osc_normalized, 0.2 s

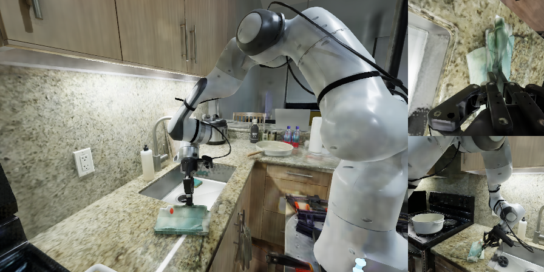R 477 -80 70, -27 52 -81, -28 77 58, 10. Camera 164 437 488, 41 -88 -24, -91 -42 -2

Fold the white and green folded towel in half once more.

[0.007, -0.016, 0.024, 0.000, 0.000, 0.000, -0.16]
